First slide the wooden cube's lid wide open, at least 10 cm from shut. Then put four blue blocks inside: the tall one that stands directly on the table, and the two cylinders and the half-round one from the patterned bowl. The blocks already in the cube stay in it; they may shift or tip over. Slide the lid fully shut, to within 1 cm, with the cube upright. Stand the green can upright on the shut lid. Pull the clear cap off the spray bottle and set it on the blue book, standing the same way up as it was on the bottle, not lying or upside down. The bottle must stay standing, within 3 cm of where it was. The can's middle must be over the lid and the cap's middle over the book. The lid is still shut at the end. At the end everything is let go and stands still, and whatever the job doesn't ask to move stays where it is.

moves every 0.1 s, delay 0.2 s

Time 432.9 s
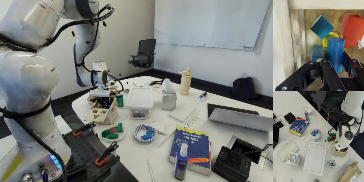C525 R439636462500600500401500514028e438476399

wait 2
R500499500500500500514
R500499500500500500508
R500498498500500500508
R499498496
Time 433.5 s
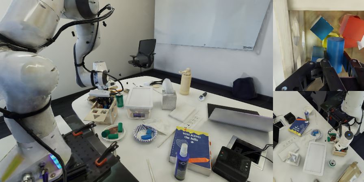C525 R439636462500600500401500514035e438476399

R499484494
R499469492
R500450494
R500434495
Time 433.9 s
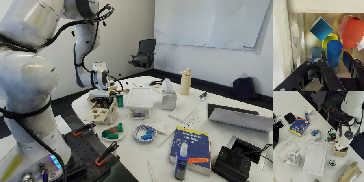C525 R439635462500600501401500514036e437474397

R511431490498505500500
R522434484497510499500
R542453468497519498506
R557471455497526498506
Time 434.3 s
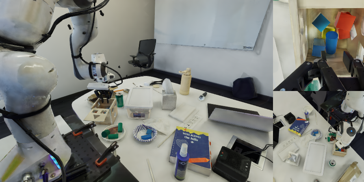C525 R442618463501600502402501518036e437465389

R566489443496531497505
R569500438496534497500
R567507438496535497500
R564510441497535497500
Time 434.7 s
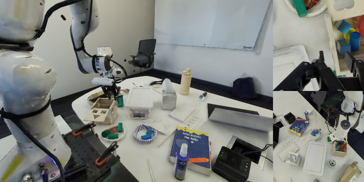C525 R461613449506600498411506544042e439459381

R563514443498535498500
R563518444498534498500
R563524446497535498500
R563531447497535498500
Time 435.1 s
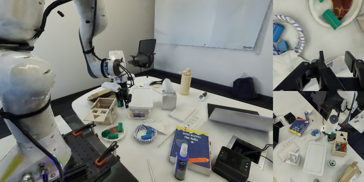C525 R482616431508599492432511572042e444459379

R557535452496534498500
R554538457496533499500
R543534469497526499500
R533530479498519500500
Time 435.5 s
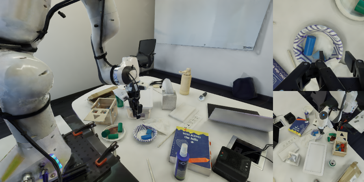C525 R500624412506599485461516591042e451463379

R520521491499511500500
R511513500500506500500
R506507505500503500500
R504504506
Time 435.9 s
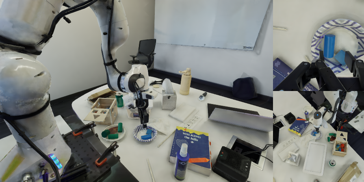C525 R507630405505598483475518595042e456468382

R504503506
R503503505
R502504505
R500503503
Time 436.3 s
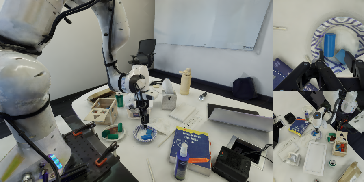C525 R508631406505598483477518596042e457469382

R499503502
hold
hold
R499498499
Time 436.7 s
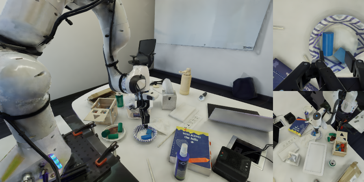C525 R508632407505598483477518596042e457470383

R500498499
R500498499
R500498499
R500498499
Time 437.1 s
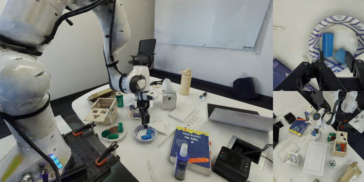C525 R508632407504598483477518596042e457470383

R500498499
R500498499
R500498499
R502511499
R505524498
R505536496500499500500
R506546495
R505548495
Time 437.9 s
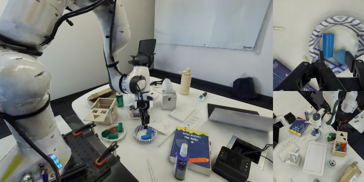C525 R508634406504598482476519595042e458473385

R505545496
R504540497
R503535498
R502525501
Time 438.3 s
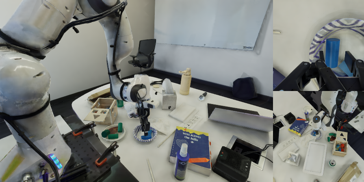C525 R508645403503598480476520595042e462480388

R502517502503500499500
R503510504503500499500
R503507504
R503506504
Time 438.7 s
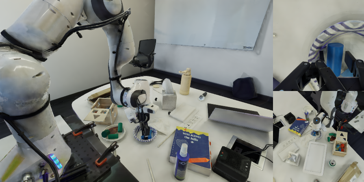C525 R508650402504598481475520595042e464485390

R502506503
R501506502
R501505501
R500503500
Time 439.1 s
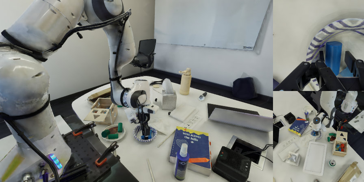C525 R509651403504598482476518595042e465485390

hold
hold
hold
hold
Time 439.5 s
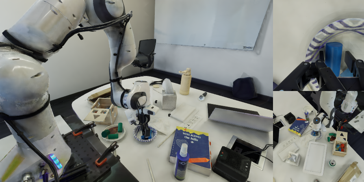C525 R509652403504598483476517595042e466486390

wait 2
R500499500500500500460
R500499500500500500460
R498498499500500500460
R497498498500500500471
R494486500500500500472
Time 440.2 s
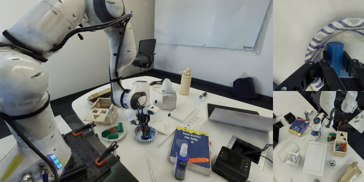C525 R509652403504598483476517595028e465486390

R491474501500500500472
R478460510501493501472
R464449518503487502490
R448441527504480503490
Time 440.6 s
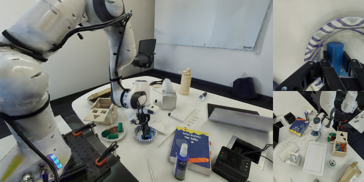C525 R509649405505599484475516595028e464483389

R438438531505476503490
R433438533506473504490
R432440532506471505490
R434443532505471505490
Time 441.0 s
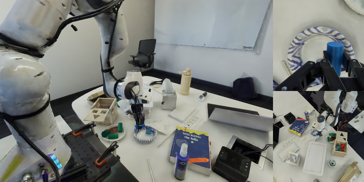C525 R495636418505600492454510588028e456472385

R436445530504471505490
R438447531504471505490
R439449531504471506490
R441453532503471506490
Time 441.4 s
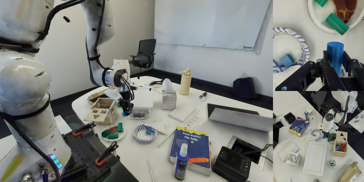C525 R475621432501600500429500571028e449461379

R441456533503472506490
R441460535502472507490
R440464540501472507490
R444473542501474507490
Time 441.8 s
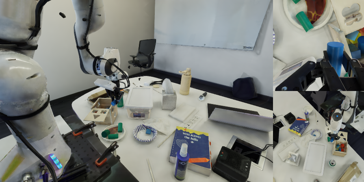C525 R456609445493600505411492546028e444455373

R448481543500476507490
R460494532500481506490
R470506524499485505490
R483511513498491504490
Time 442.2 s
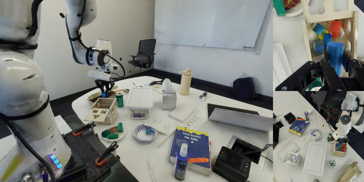C525 R440601458487599505403486521028e442455373

R491511506498495503490
R496508503498498502490
R497504501
R498502500
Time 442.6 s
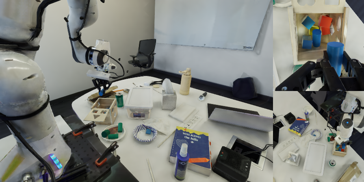C525 R436603461483598504403483514028e443457376

hold
hold
hold
hold
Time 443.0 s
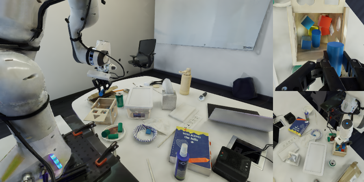C525 R436603461483598503403482514028e444457376

hold
hold
hold
hold
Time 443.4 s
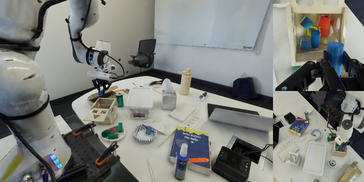C525 R435603461482598503403482513028e444458377

hold
R498511505500500504490
R493521510501500508490
R492535510501500508490
R494546509501500507490
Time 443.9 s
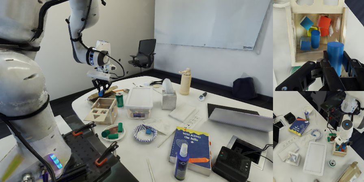C525 R435605462481598502403481513028e445460378

R497551507502501505490
R499553506502500502490
R499546505
R499539505
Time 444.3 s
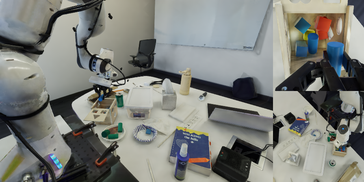C525 R433618462475597501404475515028e450467385

R499531503503499500490
R499526502503500500490
R500516502503500500490
R501509503503499499490
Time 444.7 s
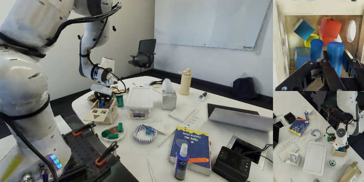C525 R433629461475597501404475515028e453474390

R501503504503499499490
R501500505503499499490
R501499505503499499490
R501499504503499499490
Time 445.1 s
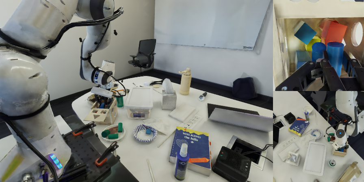C525 R433632461474597501404474515028e454477392

R500499503
hold
hold
R499500498
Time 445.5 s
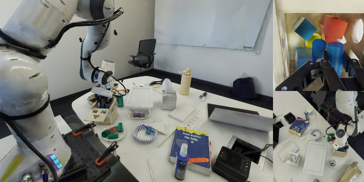C525 R433631463475597503404475513028e454477392

R499500498
R499500497
R500500497
R500499498
hold
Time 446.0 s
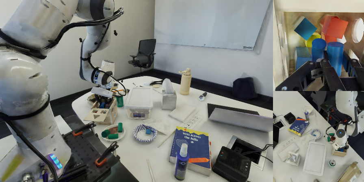C525 R433632462475597504404475513028e454477392

hold
hold
R501499499500500500514
R500499499500500500509
R500498497500500500508
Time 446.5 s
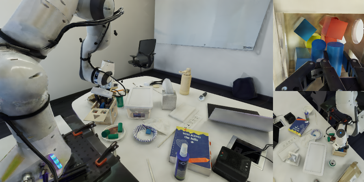C525 R433632462475597504404475513028e454477392

R500498495
R500484493
R500469492
R501450495
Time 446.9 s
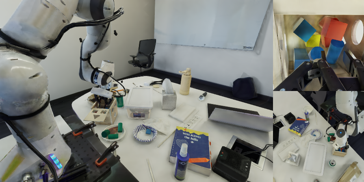C525 R432632462475597504404475513036e454476391

R502435496
R522439486498503498500
R541449475497505496500
R561470462496507495511
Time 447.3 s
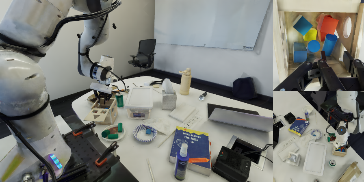C525 R434619463476597506404475513036e453469385

R571486454496508495511
R576500450496508495508
R576508449497508495500
R574513451497507495500
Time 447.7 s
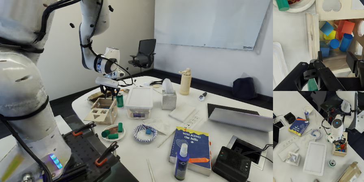C525 R455613452483598505404482521047e453461376

R573515454498507494500
R573517455498507494500
R572520457498507494500
R571525457498507494500
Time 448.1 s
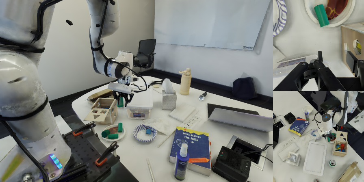C525 R479617437489599503405489529047e458461371

R571530458498507494500
R566533461498507495500
R563534464498507496500
R550530474499505497500
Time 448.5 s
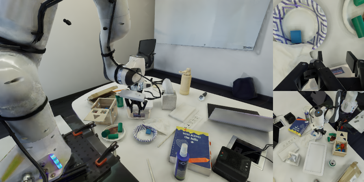C525 R500623421497600501407497537047e463464369

R538525481499503498500
R523517493
R513511501
R508507505
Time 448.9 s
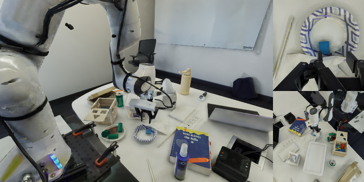C525 R512630411500600499409500541047e469469368

R506505506
R505505505
R504505504
R502504503
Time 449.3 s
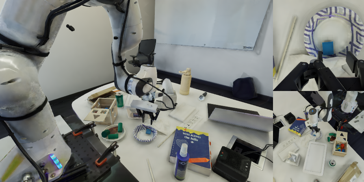C525 R513630412500600500409500541047e470470369

R501503502
hold
hold
R499499499
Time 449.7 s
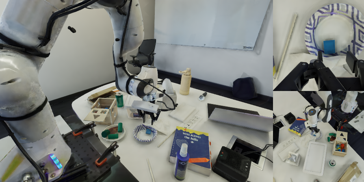C525 R514632413500600500409500541047e471471369

R499498499
R499498498
R499498498
R499498498
R499498499
R500498499
R500498499
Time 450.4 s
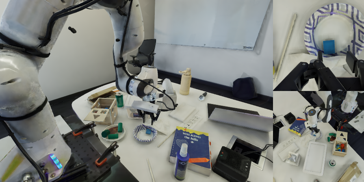C525 R514632413499600500409500541047e472472370

R501511502500496500500
R502524505500492500500
R501536506500491500500
R501547505501492500500
R501548505501495499500
R502546503501497498500
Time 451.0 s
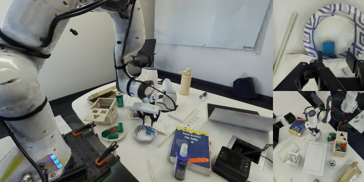C525 R513637413498600499406499534047e474476371

R503540502501498498500
R503535501501499497500
R504524502501499497500
R504516502501499497500
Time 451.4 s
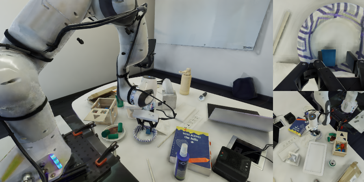C525 R512648413497600499405498532047e478483374

R504510503
R505506503
R504505502
R504506502
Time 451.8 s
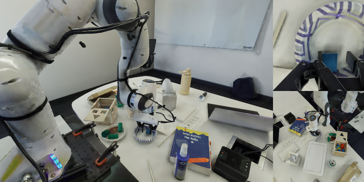C525 R512650413498600500405498532047e479487375

R502506501
R501505501
R501503501
R501501500
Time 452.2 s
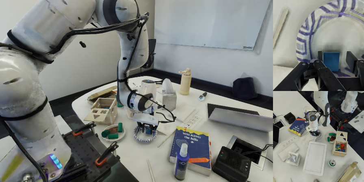C525 R513652413500600500405500531047e479487376

hold
hold
hold
hold
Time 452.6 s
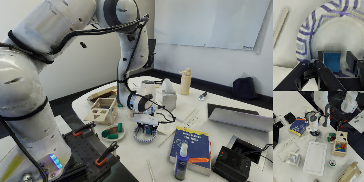C525 R513652413500600500405500531047e479488377

hold
hold
hold
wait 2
R499499500500500500460
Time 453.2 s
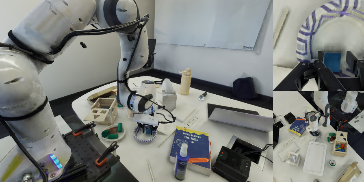C525 R513652413500600500405500531047e479488377

R499499500500500500460
R497499499500500500460
R496499498500500500466
R492485495500500500471
